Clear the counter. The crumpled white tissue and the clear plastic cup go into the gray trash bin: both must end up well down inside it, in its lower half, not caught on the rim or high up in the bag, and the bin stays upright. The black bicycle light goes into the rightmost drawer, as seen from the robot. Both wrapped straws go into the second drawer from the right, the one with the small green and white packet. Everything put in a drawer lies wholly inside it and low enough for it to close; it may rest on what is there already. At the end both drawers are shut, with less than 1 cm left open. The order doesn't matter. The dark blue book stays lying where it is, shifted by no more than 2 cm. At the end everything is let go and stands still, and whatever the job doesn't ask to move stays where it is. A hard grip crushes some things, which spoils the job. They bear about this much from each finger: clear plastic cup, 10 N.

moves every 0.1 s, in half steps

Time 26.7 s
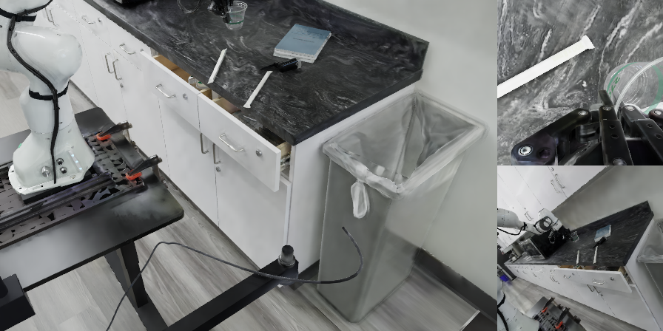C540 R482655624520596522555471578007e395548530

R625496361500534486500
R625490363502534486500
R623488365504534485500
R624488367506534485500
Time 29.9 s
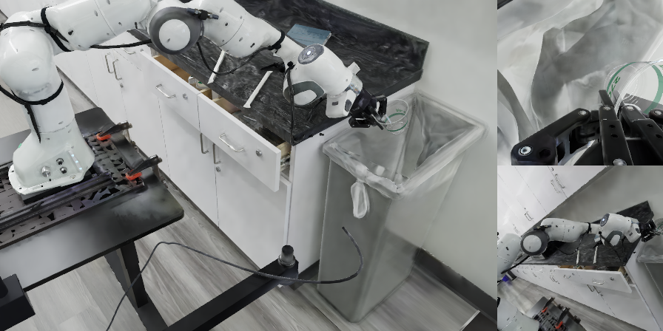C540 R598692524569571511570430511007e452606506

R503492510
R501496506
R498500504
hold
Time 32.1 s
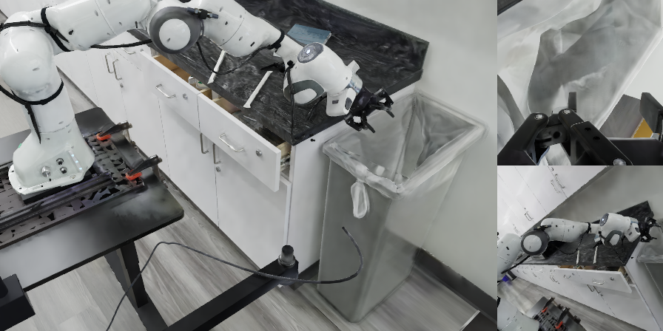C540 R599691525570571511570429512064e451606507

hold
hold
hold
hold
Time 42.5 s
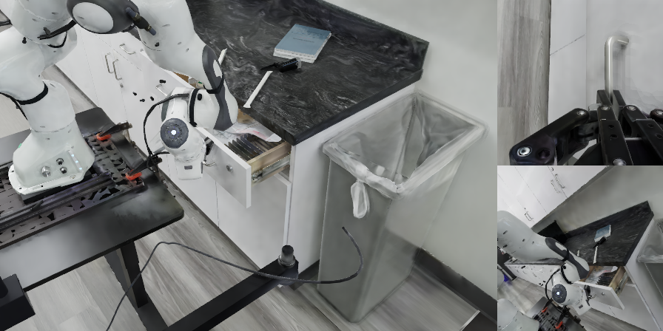C540 R460722518508577563566449555009e435564459

R440502453
R465502472
R478502484
R487502489
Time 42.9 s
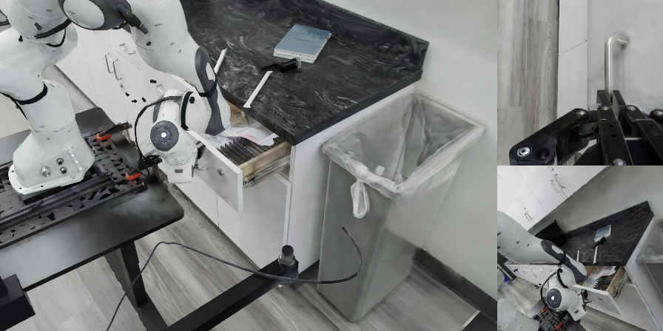C540 R456722514507578562567450555009e433563458

R489502491
R489502491
R489502491
R489502491
R489502493
R489502493500500502517
R489502493500500502517
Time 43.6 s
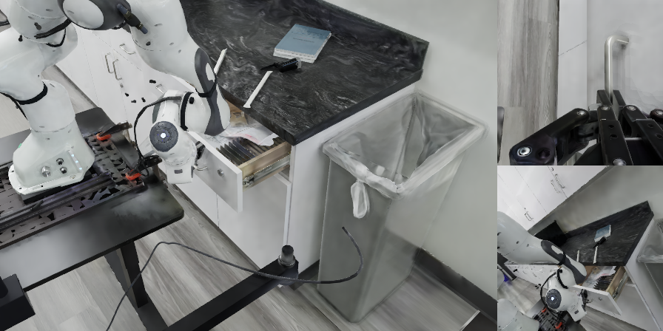C540 R455722514507578562567450555013e433562458

R491500493500500502517
R496498498500498500508
R500472486
R498448468
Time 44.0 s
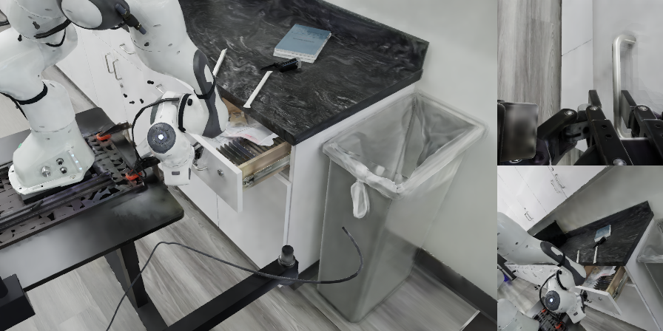C540 R454722512507578562568451555026e432561458

R498408448489488511500
R497374436479482525500
R498360444462472541500e367360624
R498352462450462552500e370374634
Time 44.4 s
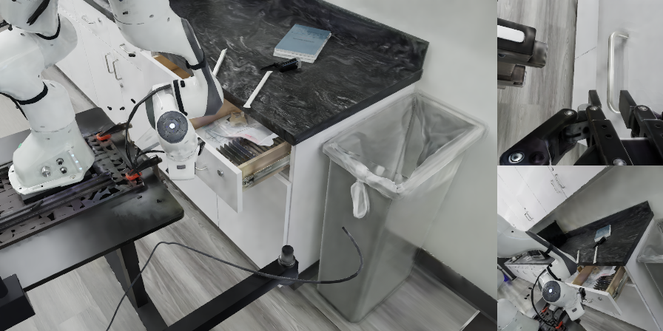C540 R454711503495582558567460563026e422550464

R507346493442450557500e388402632
R522346516436442558500e418434614
R555364554445440532500e442458595
R592384586458442505500e466478576
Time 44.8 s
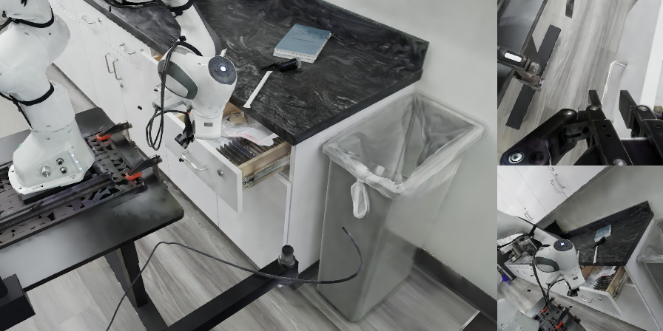C540 R456691507464587534553489584026e410539478

R620414615475448479500
R622446631492452465500
R618464631497454460540
R624472631499456458540
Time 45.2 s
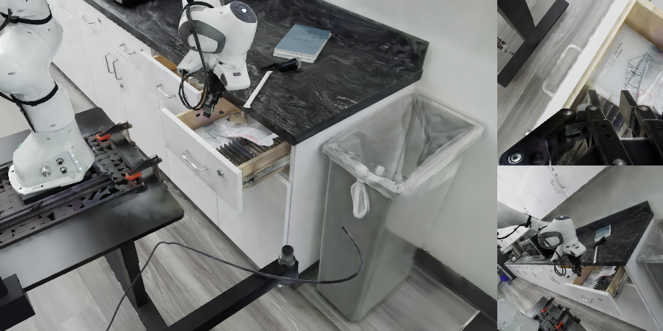C540 R471680526472594521529487595033e406537487

R629472638499454456540
R632474646499452456531
R634476654499452456520
R635478660497452456508
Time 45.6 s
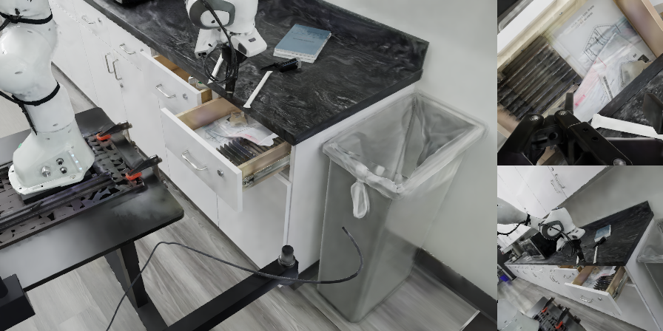C540 R486672544490598515502485599070e408538492

R637480661495454458500
R638480665493454459500
R640484667493458460500
R642486667492460463500
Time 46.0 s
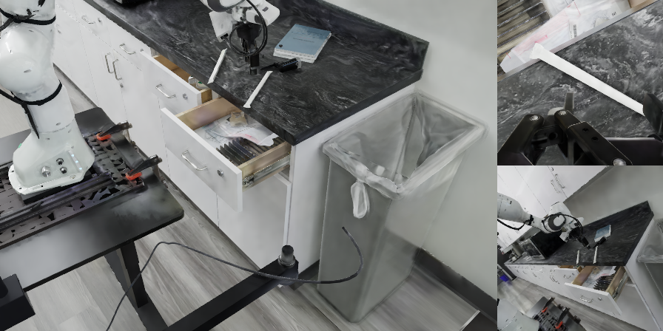C540 R502666565507599511475491596070e414543498

R646498666492466467500
R648508666493470471500
R645524658494480479500e595622606
R644538651492488485500e593642610
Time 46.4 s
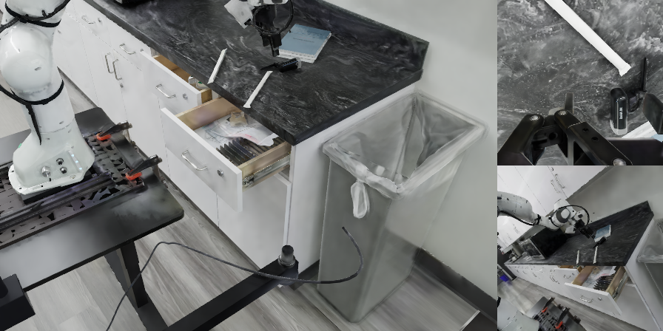C540 R518662586519598511460498592070e423552508

R627544624493492491500
R611546606495494493500
R587542577497496494500
R573536554497498494500
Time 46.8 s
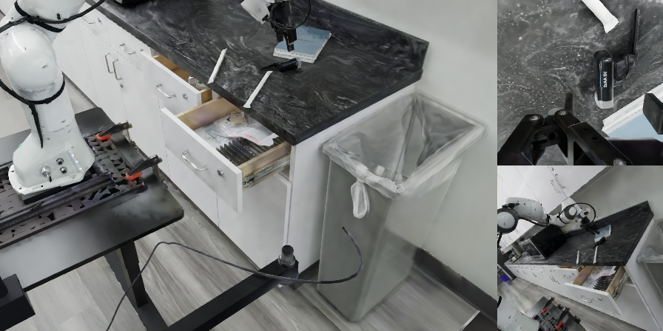C540 R529666600520597510458499591070e431565518

R552528534497498494500
R539522524495498494500
R526518519495498494500
R522518516495498494500
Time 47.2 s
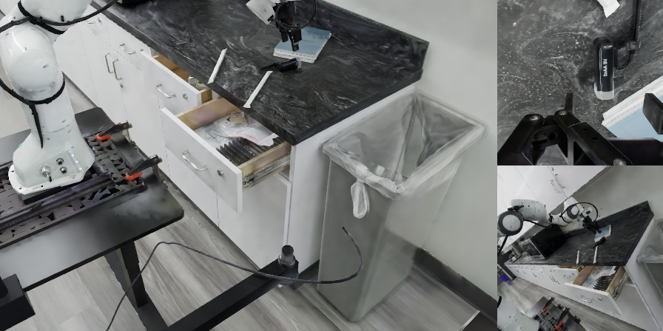C540 R533666602520597510458499591070e433570520

R520520514495498494500
R519522512496498496500
R517520512
R516512512
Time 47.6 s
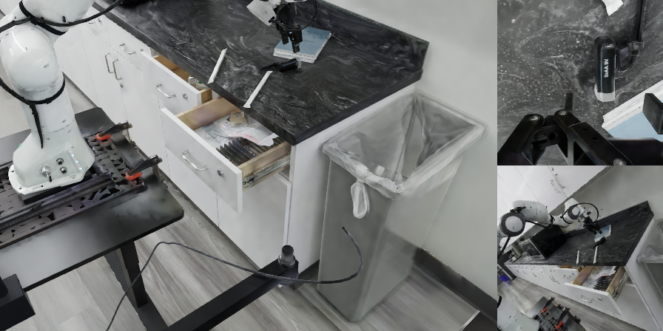C540 R534669603521597509457502590070e434572521

R513502509
R508494503
R502490500
R498492498
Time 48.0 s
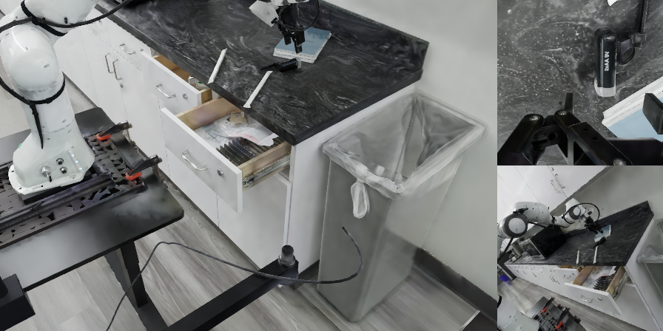C540 R536669604522597509457502590070e435575522

R496496496
R494498497
R494498497
R494498497
R494498497
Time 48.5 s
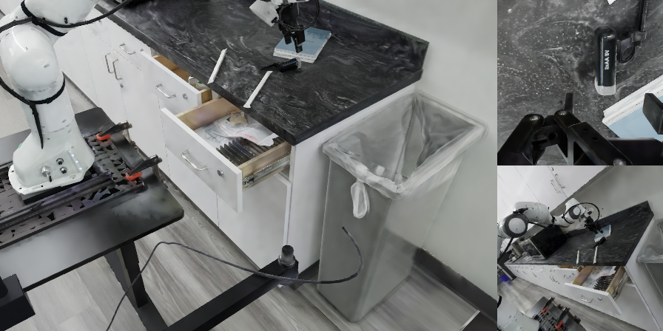C540 R536669604522597509457502590070e435574522

R494498497
R494498497
R494498497
R494498497
R496498496
R498498498
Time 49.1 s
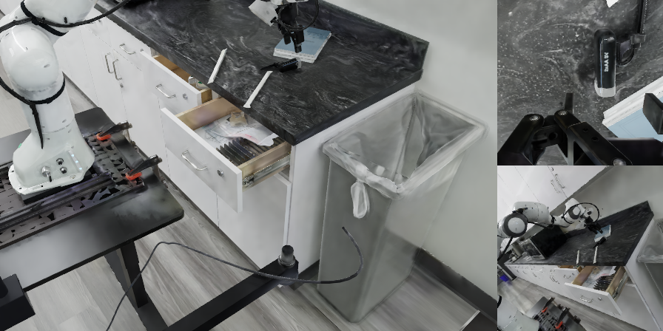C540 R535669603522597508457502590070e435574522

hold
hold
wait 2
R504520504500498500500
R509538507500494500500
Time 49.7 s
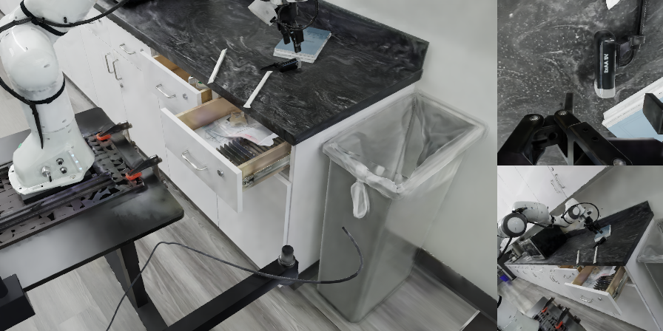C540 R535669603522597508457502590070e435574522

R513554511502490500500
R520568516502486498500
R525572521502484498500
R529570523504484498500
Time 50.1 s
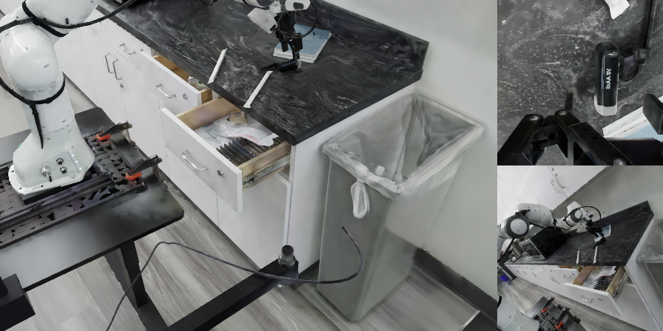C540 R534677603520598508454503589070e436577523

R533556524504486496500
R533544524506488495500
R531532523506490495500
R529524521504490496500
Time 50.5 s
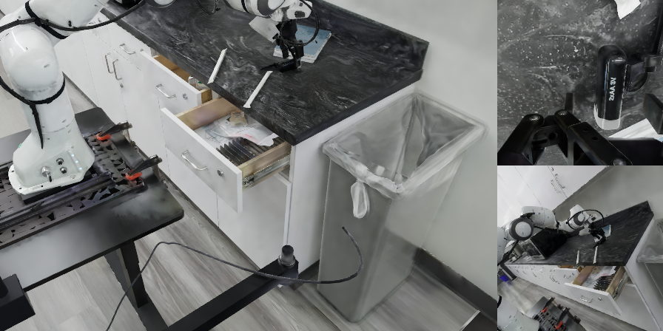C540 R535683604520598508451503587070e437581524

R526516519504492498500
R524512517504492498500
R520512518504492498500
R518512516504494498500
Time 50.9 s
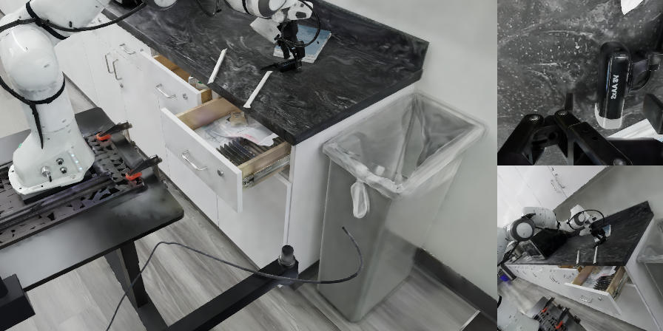C540 R536683604521597509451503587070e438582524

R518512516504494498500
R518510516504494498500
R518508516504494498500
R516504512
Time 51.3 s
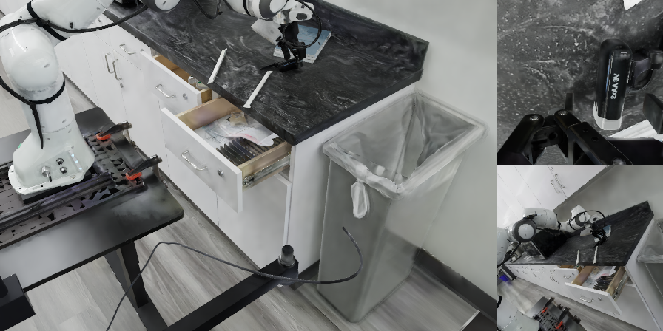C540 R537685606521597510449502586070e438584524

R511500509
R506498503
R502496500
R500494498
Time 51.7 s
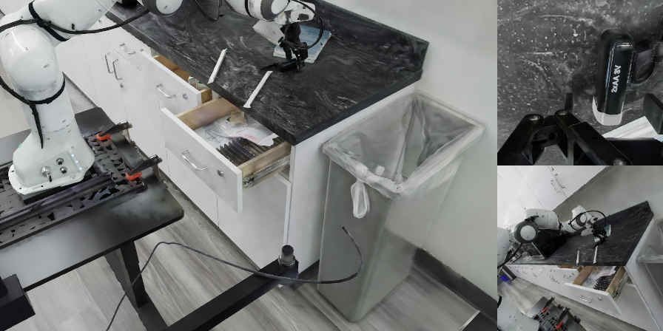C540 R538685607522597511448502585070e439586525

R498496496
R496498496
R496498496
R496498496
R496498496
R496500496
R496498496
R496498496
R496498496
R496500496
R496498496
R496498496
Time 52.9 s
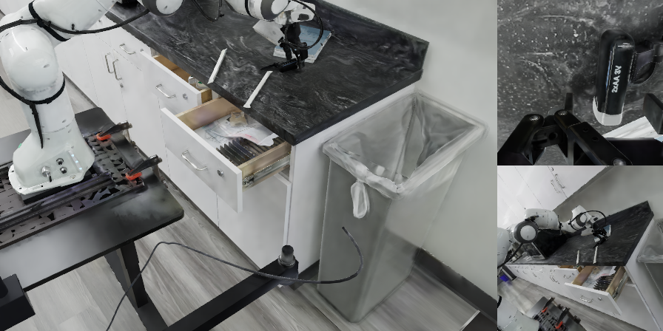C540 R538685607521597511448502585070e439586524

R498496498
hold
hold
hold
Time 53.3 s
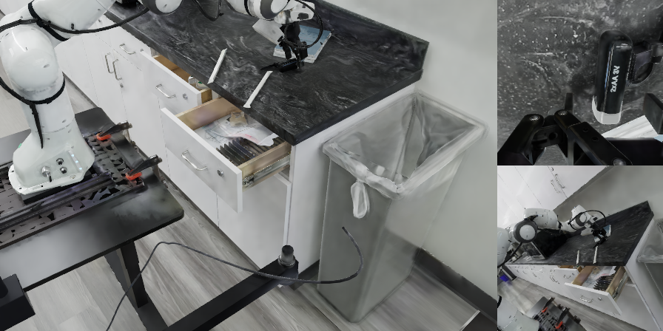C540 R538684606521597511448502585070e439585524

hold
hold
R502502500500502500460
R502502500500502500460
R500500500500502500460
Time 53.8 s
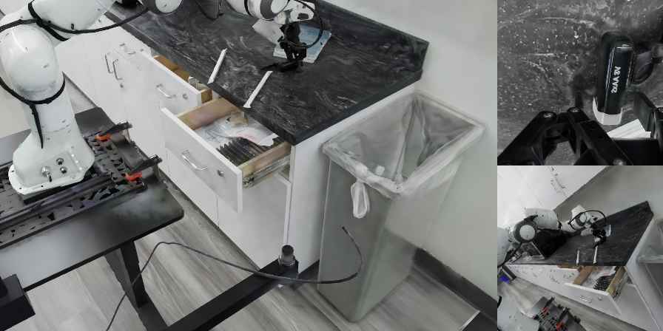C540 R538685606521597511448502585046e439585524

R500500500500502500460
R500500500500502500461
R500500500500502500472
R500500500500502500474
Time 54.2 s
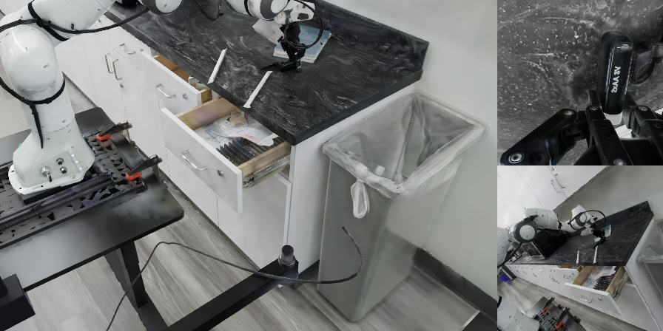C540 R538684606521597511448502585026e439585524

R500500500500502500474
R493470495500502500474
R487440489
R458404465500512502490
R431378440500524504490
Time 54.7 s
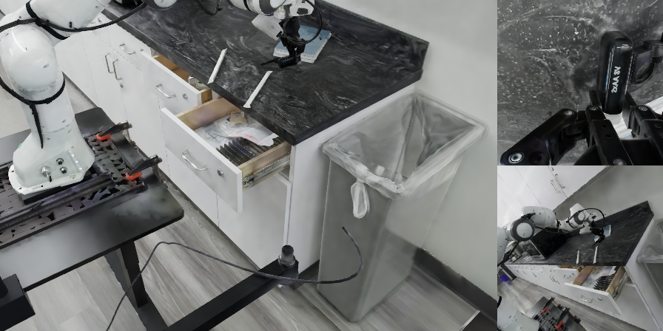C540 R537678605522597511451502587026e437579523

R392398404499544508490
R363426377499558510490
R345462359499568510490
R338486354501574508490
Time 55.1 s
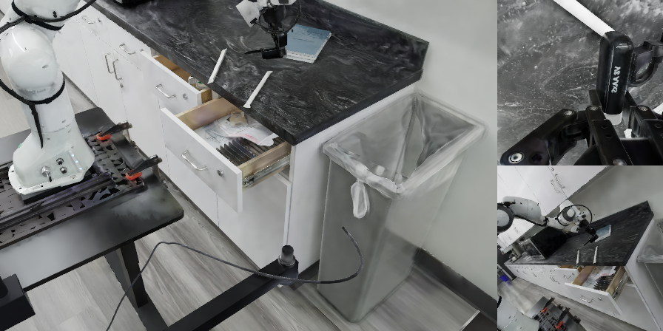C540 R522668590521598503478501597026e426559515

R340496353500576504490
R341496359500578502490
R346490367502576500490
R350486372502576496490
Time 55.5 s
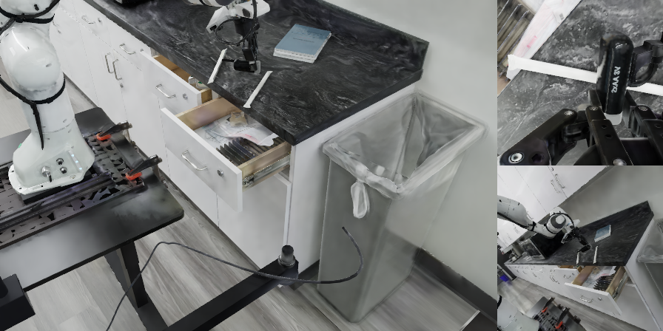C540 R500670569518598494519503598026e412544508

R355484374501574494490
R359484373501574490490
R372506384501568490490
R385528394501562488490
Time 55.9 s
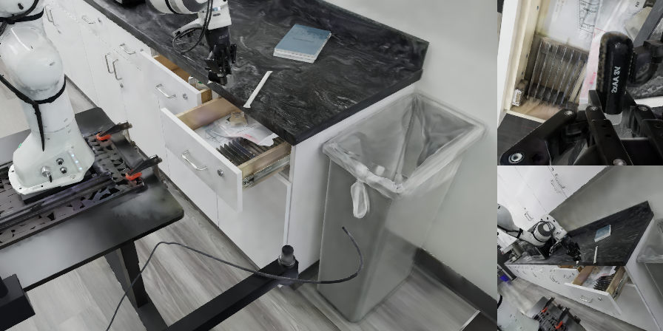C540 R479671549517597485555503584026e398536500

R423564424503544490490
R456592453503528492490
R490610481504514496490
R512622499502506498490
